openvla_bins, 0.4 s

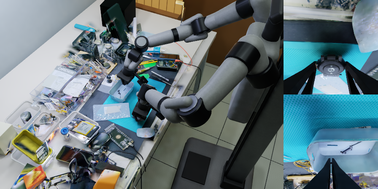R -90 -59 1413, -24 57 79, -50 63 -60, 3. L -9 103 1297, -20 59 78, -38 69 -62, 49. Camera 1068, 1 -66 -75

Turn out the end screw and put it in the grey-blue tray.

126 135 135 128 128 128 0 128 131 131 128 128 128 18
